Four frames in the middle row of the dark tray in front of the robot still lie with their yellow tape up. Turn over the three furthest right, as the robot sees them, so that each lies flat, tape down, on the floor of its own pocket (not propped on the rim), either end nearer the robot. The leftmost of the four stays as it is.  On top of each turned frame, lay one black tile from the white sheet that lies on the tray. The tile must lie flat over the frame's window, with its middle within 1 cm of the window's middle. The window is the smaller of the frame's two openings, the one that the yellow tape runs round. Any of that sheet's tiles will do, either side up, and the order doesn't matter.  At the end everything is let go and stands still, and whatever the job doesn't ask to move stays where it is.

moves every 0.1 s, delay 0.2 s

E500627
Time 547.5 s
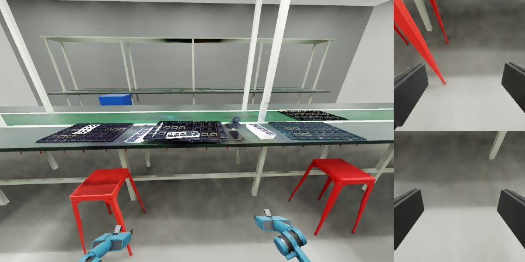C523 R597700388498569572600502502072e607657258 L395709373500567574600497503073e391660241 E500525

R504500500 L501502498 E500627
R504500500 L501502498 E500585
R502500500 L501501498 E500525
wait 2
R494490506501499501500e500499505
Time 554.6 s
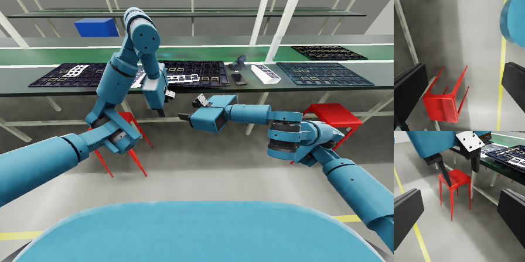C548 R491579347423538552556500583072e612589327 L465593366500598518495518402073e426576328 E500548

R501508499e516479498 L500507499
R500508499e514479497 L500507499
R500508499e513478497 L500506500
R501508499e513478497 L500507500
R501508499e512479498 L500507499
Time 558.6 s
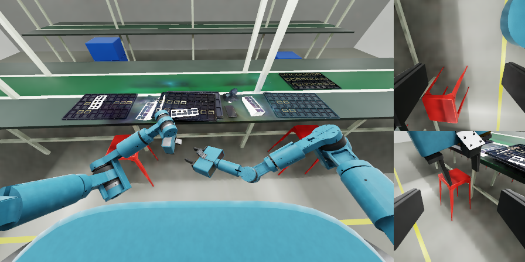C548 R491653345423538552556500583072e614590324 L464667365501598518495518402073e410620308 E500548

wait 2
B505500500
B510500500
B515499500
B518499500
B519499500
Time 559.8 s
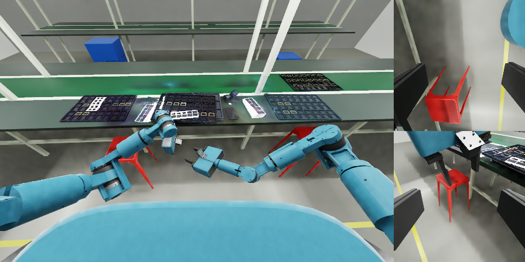C548 R491654347424538553557500582072e614591323 L465668367501598518494518402073e410621310 E500548

B520499500
B519499500
B519499500
B519499500
B519499500
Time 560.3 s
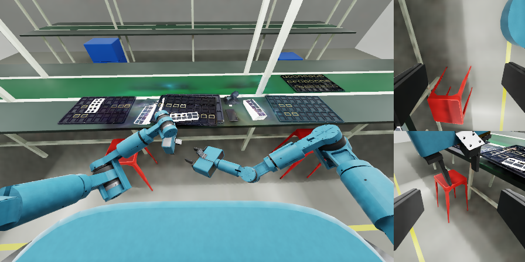C548 R490653344423538552556500583072e614590322 L464667363501598518495518402073e409620306 E500548

B519499500
B519498500
B520498500
B520498500
B520499500
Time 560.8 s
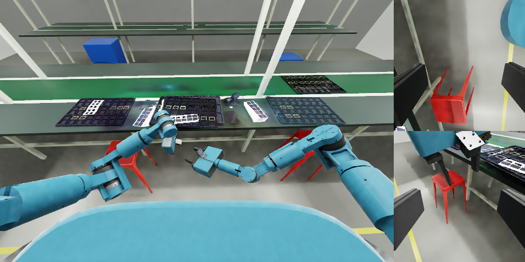C549 R492656342424538553557500582072e615593319 L465670362501598518494518402073e410623306 E500548

B520499500
B519499500
B519499500
B519499500
B519499500
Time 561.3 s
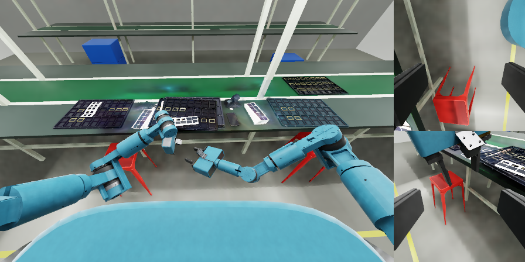C549 R496652344423538552556500583072e620589322 L470666364501598518495518402073e415619306 E500548

B519499500
B519499500
B519499500
B520498500
B520498500
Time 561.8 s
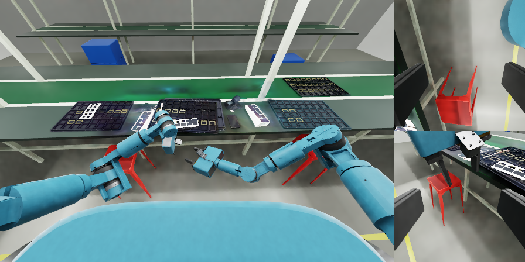C549 R489656347424538553557500582072e612592323 L463670366501598518494518402073e408622309 E500548

B520498500
B519499500
B519499500
B519499500
B519499500
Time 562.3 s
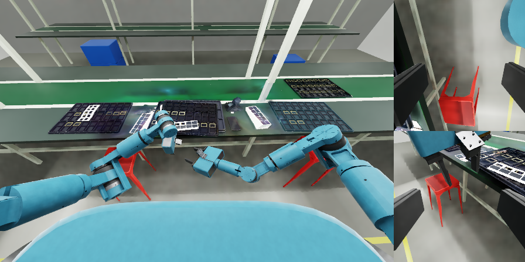C548 R490655346424538553558500582072e613592322 L464669366501598518493518402073e408622310 E500548

B519499500
B519499500
B520499500
B520499500
B520498500
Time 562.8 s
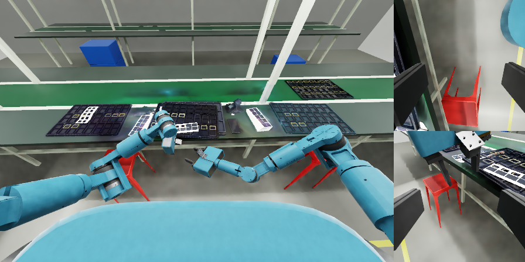C548 R494651349424538553557500582072e617588325 L468665368501598518494518402073e413618312 E500548

B520498500
B519498500
B519499500
B519499500
B519499500
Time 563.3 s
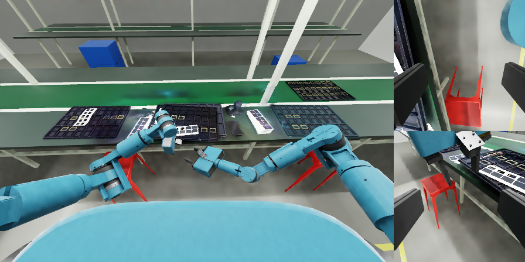C549 R489655345424538553558500582072e612592321 L463669365501598518493518402073e408622309 E500548

B519499500
B519499500
B519499500
B519499500
B519499500
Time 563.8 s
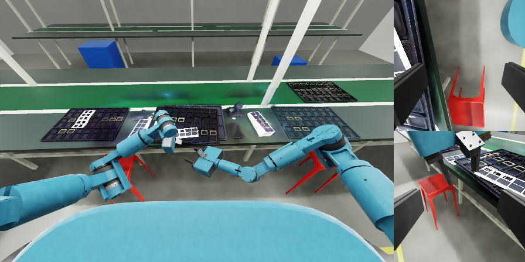C548 R493653348424538553557500582072e616590325 L467667368501598518494518402073e412620311 E500548

B520499500
B520499500
B520498500
B520498500
B519498500
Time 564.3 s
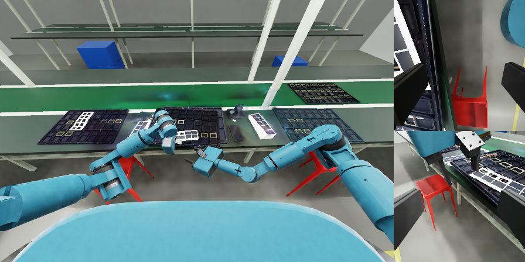C549 R491656345423538552556500583072e615593324 L464670365501598518496518402073e410623307 E500548

B519499500
B519499500
B519499500
B519499500
B519499500
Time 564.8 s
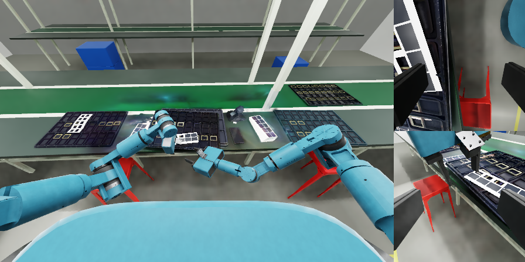C548 R491649344424538552557500582072e615586321 L465664364501598518495518402073e410616307 E500548

B519499500
B519499500
B520499500
B520499500
B520498500
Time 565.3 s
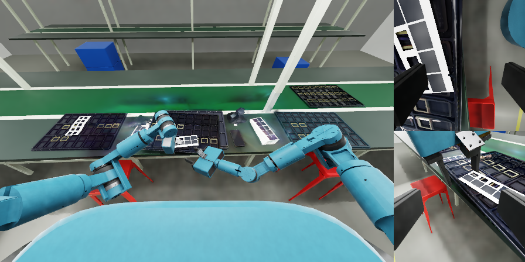C548 R492654343424538553557500582072e615591320 L466668363501598518494518402073e411621307 E500548

B519498500
B519498500
B519499500
B519499500
B519499500
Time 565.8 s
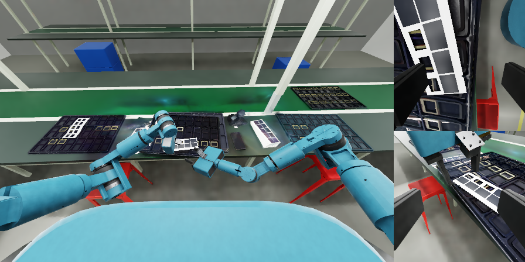C548 R490656345423538552556500583072e613593323 L464670365501598518495518402073e409623308 E500548

B519499500
B519499500
B520499500
B520499500
B520499500
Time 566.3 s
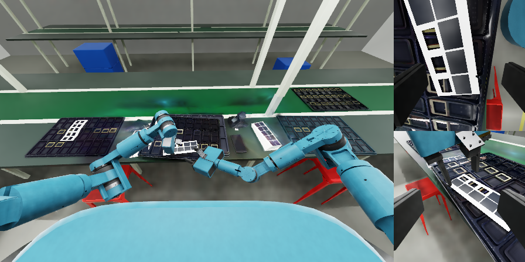C548 R492654349424538553557500582072e615591326 L466668369501598518494518402073e411621312 E500548

B520498500
B519498500
B519498500
B519499500
B519499500
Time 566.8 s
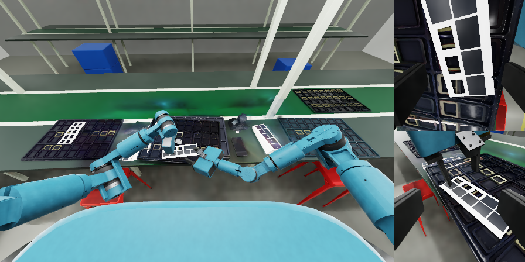C549 R493657345423538552556500583072e616594323 L466671365501598518495518402073e412624307 E500548

B519499500
B519499500
B519499500
B520499500
B520499500
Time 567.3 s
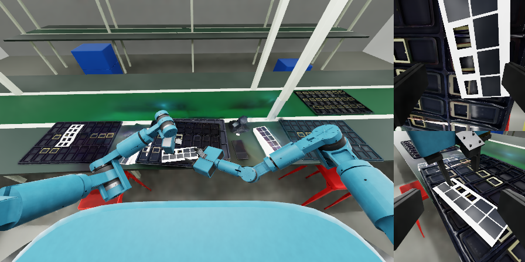C548 R489653347424538553557500582072e612590323 L463667366501598518494518402073e408620309 E500548

B520499500
B519499500
B519499500
B519498500
B519498500
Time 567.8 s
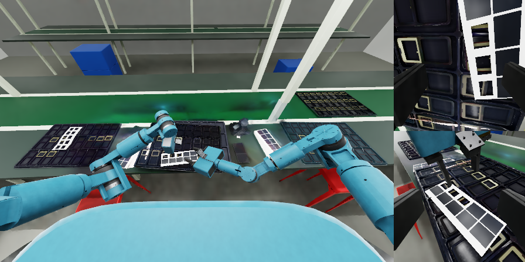C548 R492648348423538552556500583072e615585326 L465662368501598518495518402073e411615310 E500548

B519498500
B519499500
B519499500
B520499500
B520499500
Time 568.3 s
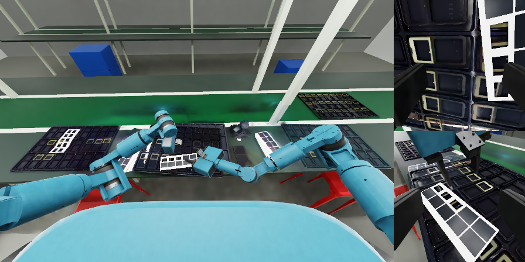C548 R494655345424538552557500582072e617592323 L467669365501598518495518402073e413622308 E500548

B520499500
B520499500
B519499500
B519499500
B519499500
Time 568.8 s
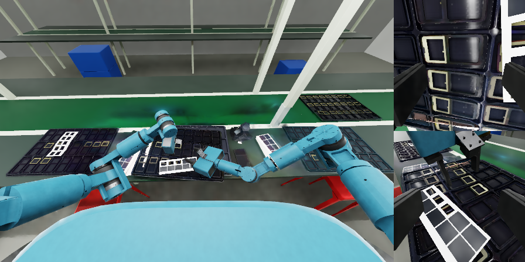C549 R491656343424538553557500582072e615593319 L465670362501598518494518402073e410623306 E500548

B519498500
B519498500
B519498500
B519499500
B520499500
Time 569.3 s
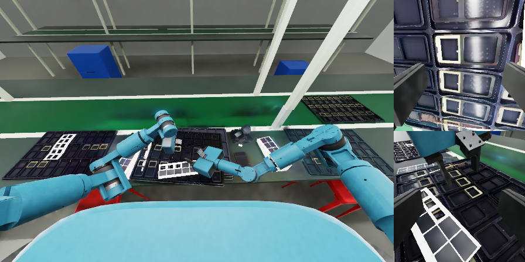C549 R497659344424538553558500582072e620596320 L471673364501598518494518402073e416626307 E500548

B520499500
B520499500
B514499500
B509499500
hold
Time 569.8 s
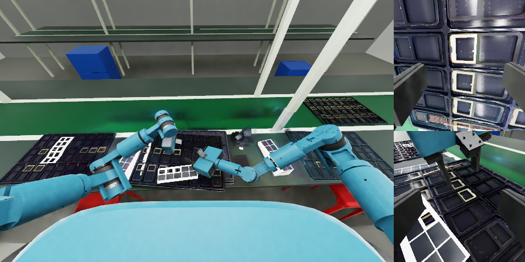C548 R491656346424538553557500582072e614593323 L465670366501598518494518402073e410623309 E500548

hold
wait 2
L502505497497500500500e503497502
L505517491490500501500e508493505
L507523486485500500500e512490507
L507517488488499499500e509491505
